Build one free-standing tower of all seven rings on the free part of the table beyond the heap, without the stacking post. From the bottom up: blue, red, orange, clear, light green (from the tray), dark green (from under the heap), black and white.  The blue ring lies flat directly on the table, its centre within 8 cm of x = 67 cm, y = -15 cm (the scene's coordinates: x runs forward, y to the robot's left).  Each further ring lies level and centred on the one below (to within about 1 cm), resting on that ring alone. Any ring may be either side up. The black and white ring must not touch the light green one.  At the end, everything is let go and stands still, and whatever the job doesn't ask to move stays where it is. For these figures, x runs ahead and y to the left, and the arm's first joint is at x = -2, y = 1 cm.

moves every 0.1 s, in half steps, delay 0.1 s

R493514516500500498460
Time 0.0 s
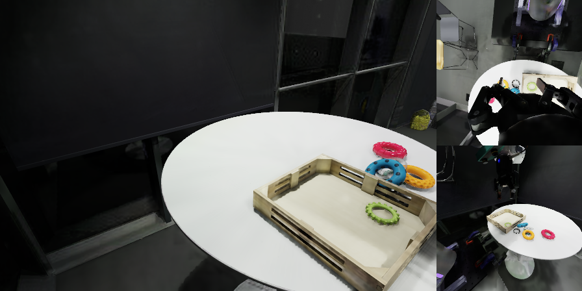C528 R625543345529595494421520442087e663441251

R488526529502500498460
R475550558503500493460
R464570585504500489466
R456586607505500485475
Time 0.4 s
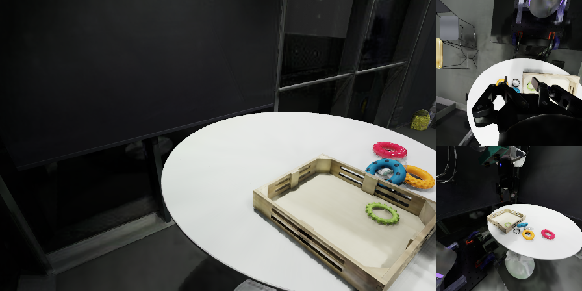C528 R624547348530595494422521441062e661441256

R447596621504500481484
R442602628504500479493
R439604633504502479500
R440606635504502481500
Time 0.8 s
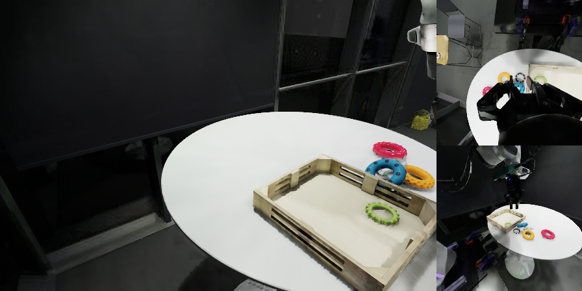C528 R618561362537593497425528441041e651442274

R438604637504502481500
R441598630505502483500
R441592622507502484500
R458578594505502487500
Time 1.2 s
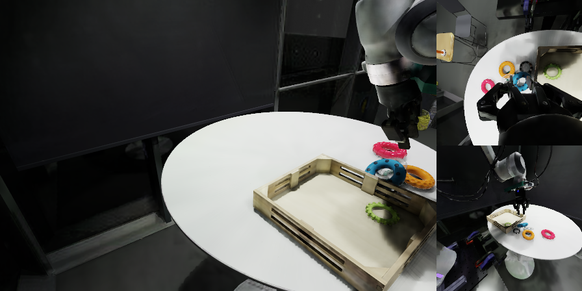C528 R613574377544590498427534441041e640450294

R477564570504502491500
R491538545505502493500
R498514531505502495500
R496498521505502495500
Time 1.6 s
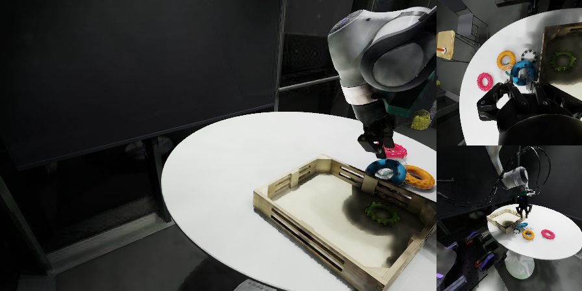C528 R608586387548588498429537441041e633459306

R495490517505500497500
R497490515505500497500
R498492513505500497500
R500494508
